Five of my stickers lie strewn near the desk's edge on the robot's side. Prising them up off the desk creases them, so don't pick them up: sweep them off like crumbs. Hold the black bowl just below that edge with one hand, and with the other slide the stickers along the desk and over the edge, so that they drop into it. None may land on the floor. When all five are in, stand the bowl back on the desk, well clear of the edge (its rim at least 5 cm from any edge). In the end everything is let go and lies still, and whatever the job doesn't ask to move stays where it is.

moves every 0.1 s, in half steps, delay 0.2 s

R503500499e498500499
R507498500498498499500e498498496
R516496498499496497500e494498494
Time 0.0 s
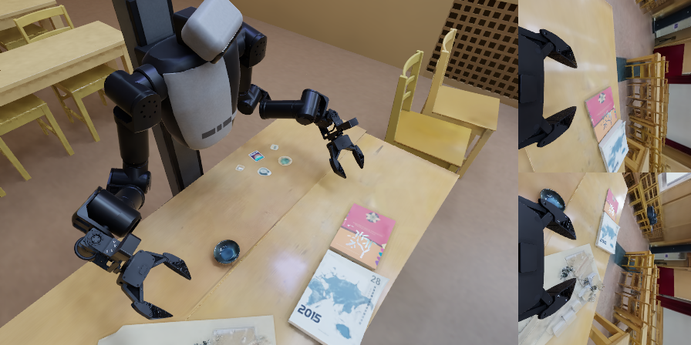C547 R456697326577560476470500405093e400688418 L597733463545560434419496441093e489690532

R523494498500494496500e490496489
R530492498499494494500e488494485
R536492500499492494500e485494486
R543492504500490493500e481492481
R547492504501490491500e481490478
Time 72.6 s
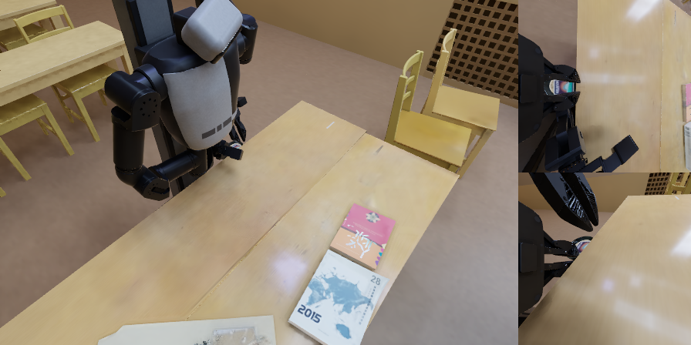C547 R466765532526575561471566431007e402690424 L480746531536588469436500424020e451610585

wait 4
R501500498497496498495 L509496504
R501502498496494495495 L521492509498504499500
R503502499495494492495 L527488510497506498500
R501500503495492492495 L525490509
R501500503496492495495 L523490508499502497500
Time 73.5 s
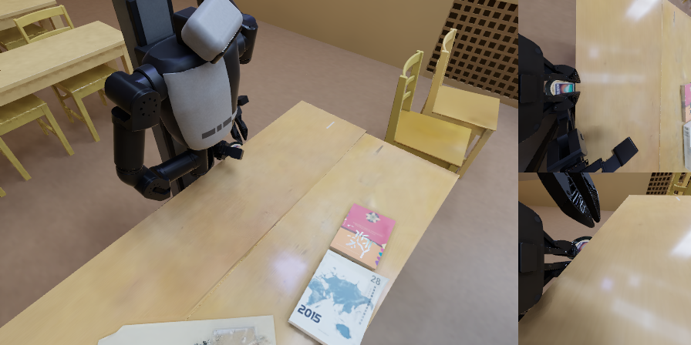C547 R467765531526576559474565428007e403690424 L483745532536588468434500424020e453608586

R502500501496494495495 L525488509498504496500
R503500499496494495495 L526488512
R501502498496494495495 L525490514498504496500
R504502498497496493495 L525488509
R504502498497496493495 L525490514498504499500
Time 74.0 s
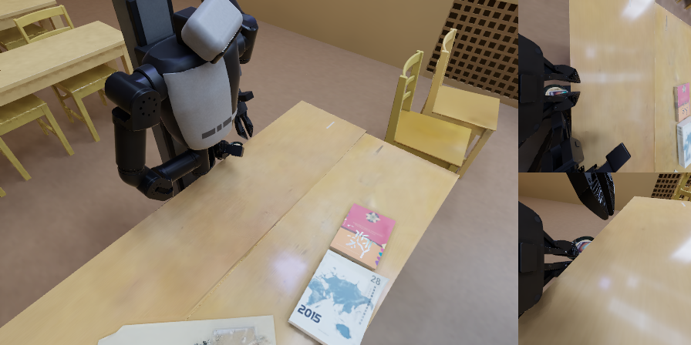C547 R466765531526577559481564425007e405690423 L489742535537586465433500426020e457606587

R505502496 L519492508
R505502496497498498495 L521492509498502496500
R505502496495496497495 L523490508498502496500
R508502495496496495495 L525490514499504497500
R508500495496498495495 L524490511497504498500
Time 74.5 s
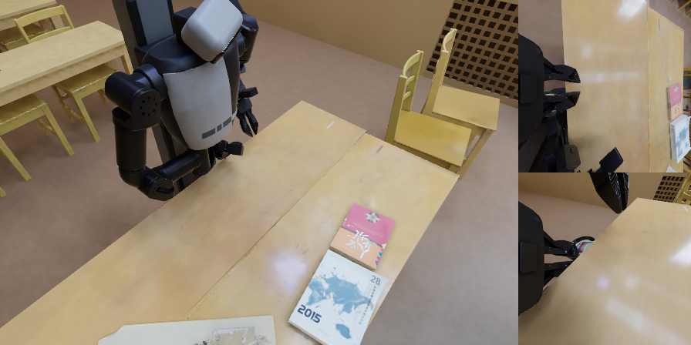C547 R466766531526577558485563424007e406690423 L495739537538584463431500428020e459604588

R508500495496498495495 L526490512497504498500
R510500495498498496495 L525490514
R510500495498498496495 L520492510499502497500
R510500495 L519490508498504496500
R510500495 L520492510
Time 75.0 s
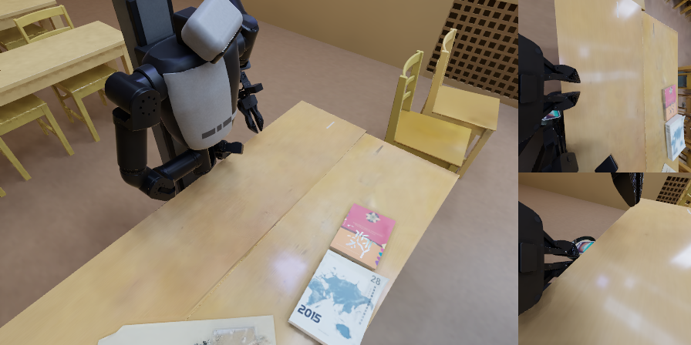C547 R466766531526577557489562422007e407690423 L502737540539583460429499430020e463601589

R510500495 L523492512499502497500
R510500495 L521492509497502498500
R510500495 L518492509498502499500
R510500495 L516494508499504497500
R510500495 L513494506
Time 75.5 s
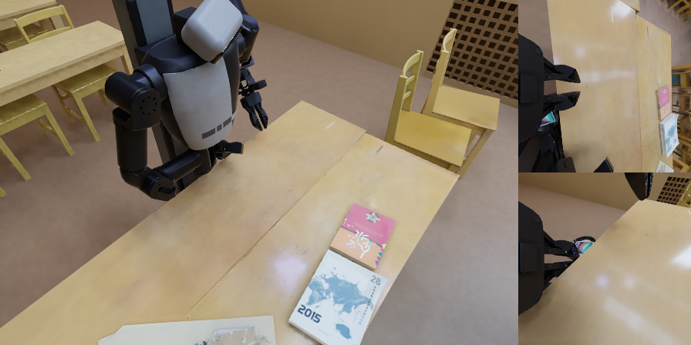C547 R466766531527578557489562422007e407690423 L506735542540581458428499431020e464600589

R510500495 L512496508
R510500495 L513494506
R510500495 L509496504498502499500
R510500495 L508496503
R510500495 L508498505
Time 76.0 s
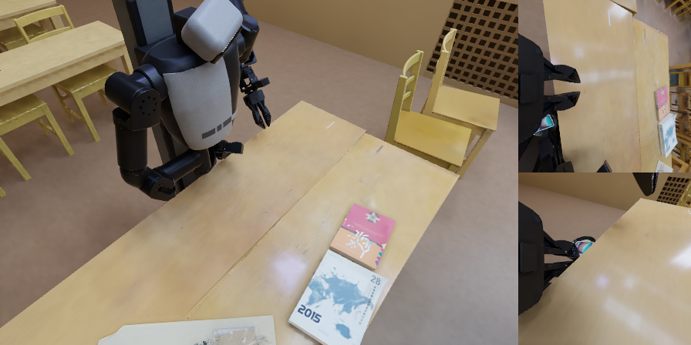C547 R466766531527578557489562422007e407690423 L510733543540581456427500432020e465599589

R510500495 L509496504
R510500495 L508496503498502499500
R510500495 L508496503
R510500495 L508498505
R510500495 L508496503
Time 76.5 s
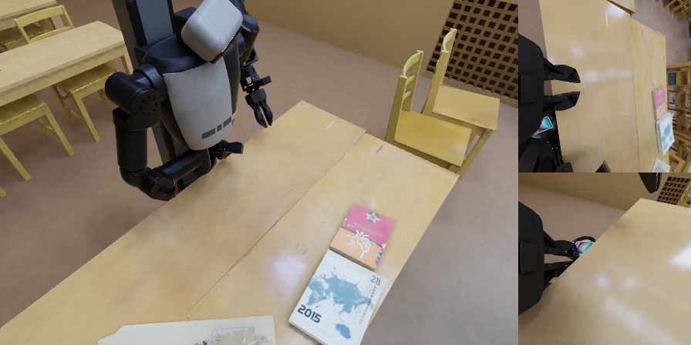C547 R466766531527578557489562422007e407690423 L512732544540580455426500433020e466599590

R510500495 L507496504499502497500
R510500495 L508496503
R510500495 L507498504
R510500495 L509498504
R510500495 L505498503
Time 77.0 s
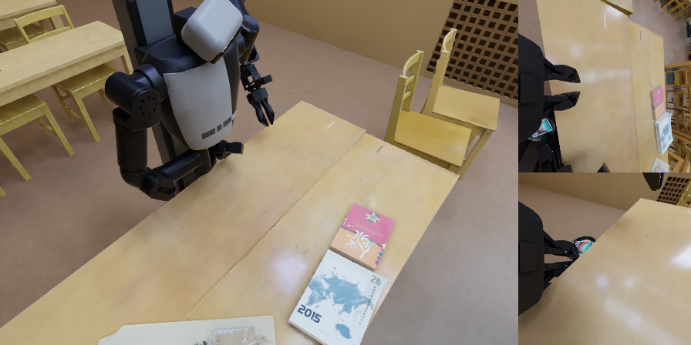C547 R466766531527578557489562422007e407690423 L514731545541579454425500434020e467599590

R510500495
R510500495
R510500495
R510500495
R510500495
R510500495
R510500495
R510500495
R510500495
R510500495
R510500495
R510500495
R510500495
R502492501509502501495
R493486507519504503495
R483488504520504506495
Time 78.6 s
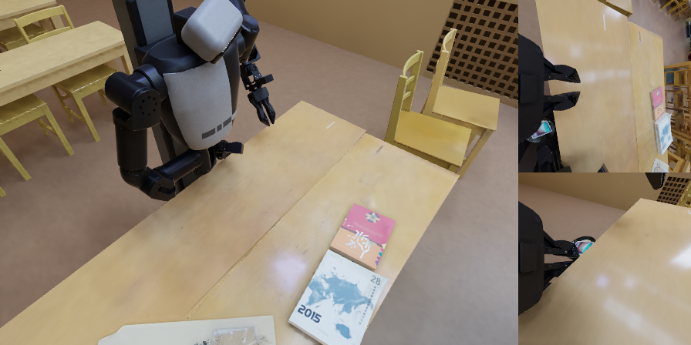C547 R467765532527576560489564424007e406690422 L514731545541579454425500434020e467598590

R481484500515504507495
R486474500515502507495
R489470502516502505495
R491474499514502504495
R491474496509502504495
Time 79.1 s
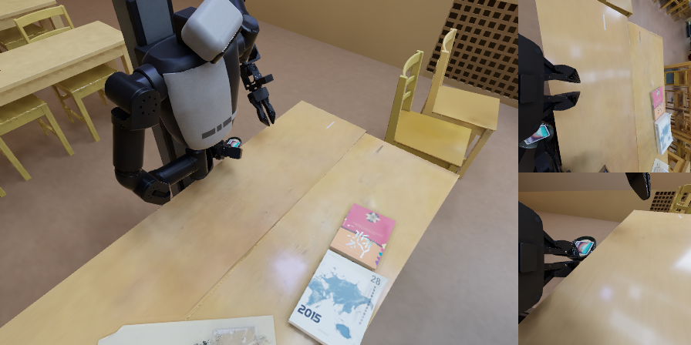C547 R465759532526567570483574435007e403689418 L514731545541579454425500434020e467598590

R489472495506500502495
R489470495506500502495
R487474494
R491476492
R494474491
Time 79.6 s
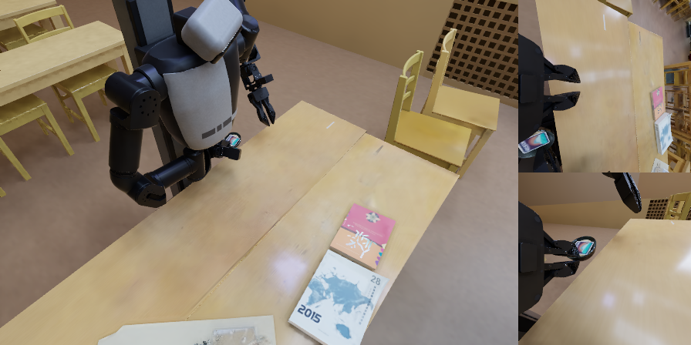C547 R464753531526563573480578440007e401688415 L514731545541579454425500434020e467598590

R496474488501498503495
R498476484
R498484489
R504492486
R509498482
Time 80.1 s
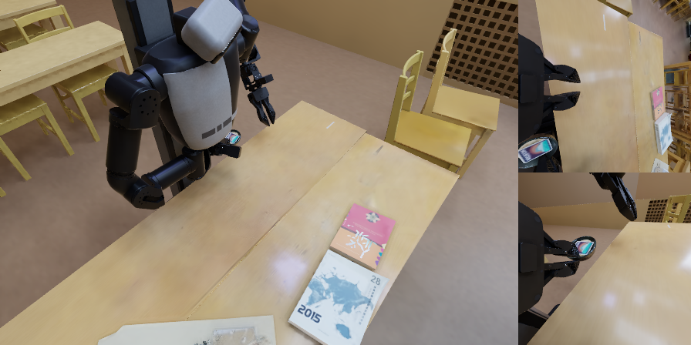C547 R465746528526563574479578441007e400687411 L514731545541579454425500434020e467598590

R515502476496500502495
R514502478
R514498478
R515500476
R515502476498498503495
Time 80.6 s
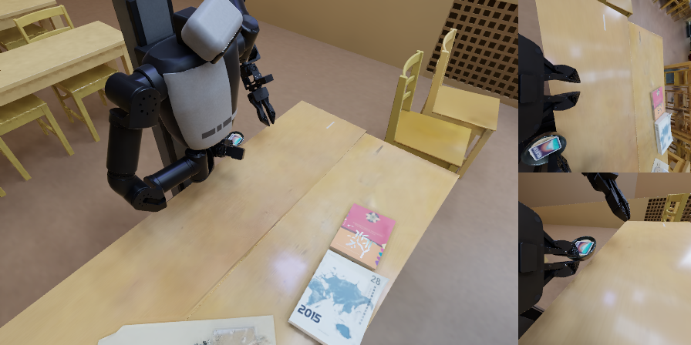C547 R469745523525564573478577440007e402687409 L514731545541579454425500434020e467598590

R507500485
R511500486e502500501
R511500486499498502495e502500501
R517500480
R517500480497500501495
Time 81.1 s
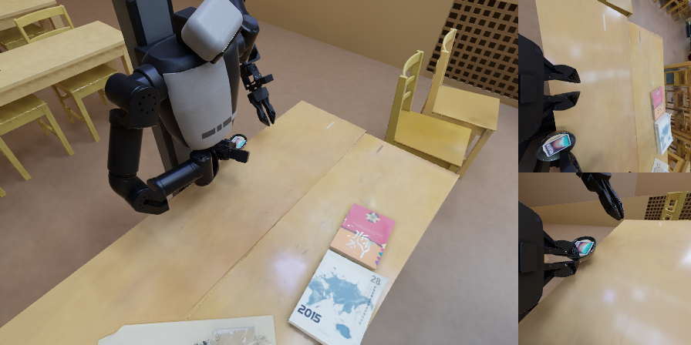C547 R473746518524565572477576439007e404686407 L514731545541579454425500434020e467598590

R509502487
hold
R493500503
R493500503
R494500501
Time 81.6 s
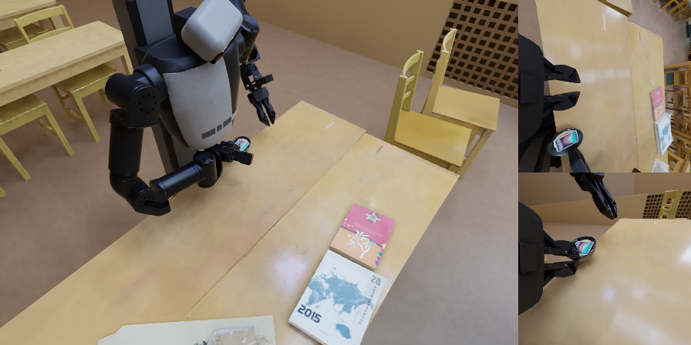C547 R476746515524566571477575438007e405686406 L514731545541579454425500434020e467598590

R494500501
R496500502
hold
hold
hold
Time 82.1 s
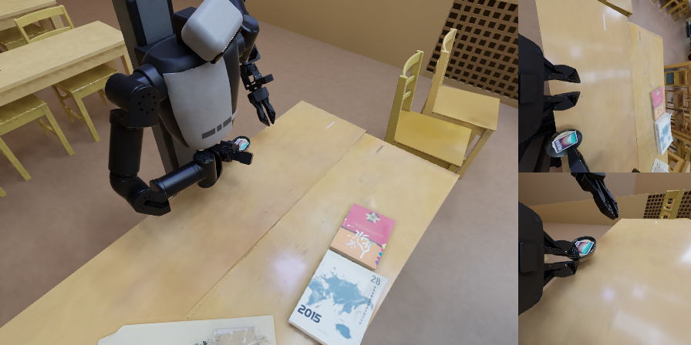C547 R475745515523566572477575438007e405686406 L514731545541579454425500434020e467598590

R508500491
R517502485
R528504475
R530502476
R530500479501500498495
R523498486
R523500484
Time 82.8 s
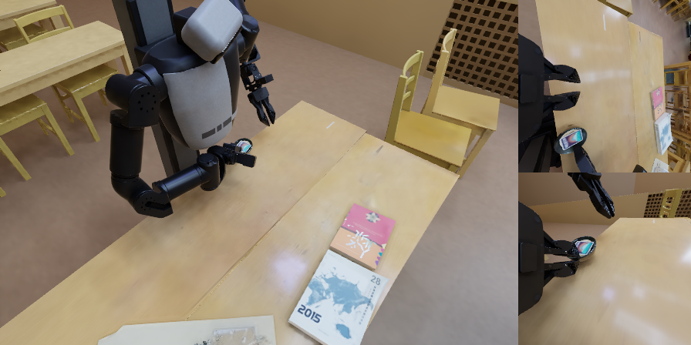C547 R479746512523566572477575438007e408686404 L514731545541579454425500434020e467598590

R524498482
R531500477
R530498479
R530500479
R530500479
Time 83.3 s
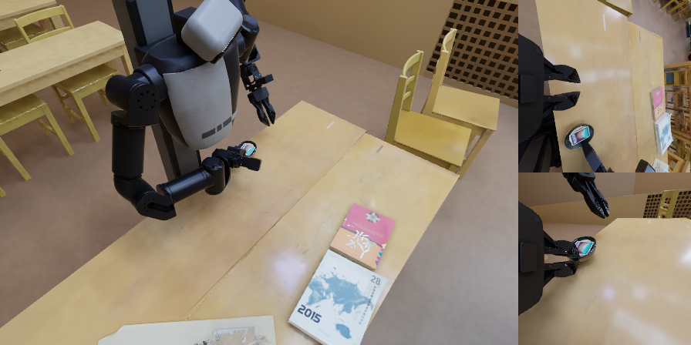C547 R484746507523566572477575438007e411685402 L514731545541579454425500434020e467598590

R530498479
R527498480
R529498478496500502495
R529498478494500506495
R533494478494500506495
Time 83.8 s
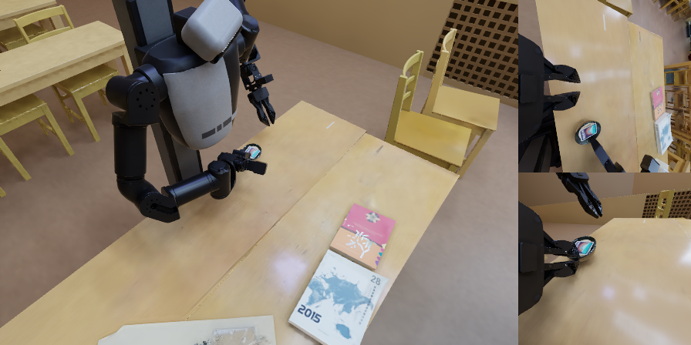C547 R489747502521567571476574437007e415685400 L514731545541579454425500434020e467598590

R529496478494502506495
R530496476494502506495
R526498479494500506495
R527498480494500506495
R523498484495502504495
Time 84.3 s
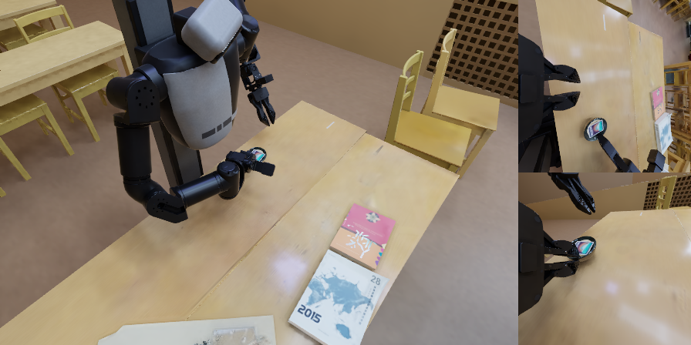C547 R494746497517571568472570434007e421684399 L514731545541579454425500434020e467598590

R523498484495502504495
R521498485495500504495
R521496485496500502495
R518498488496502502495
R515500488495502504495
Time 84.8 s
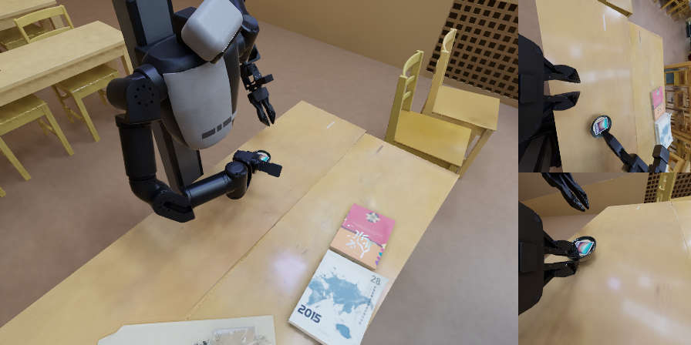C547 R498746493514575565469565431007e426684399 L514731545541579454425500434020e467598590

R515498491
R517496492498500503495
R514498490
R514498493497500501495
R513500492
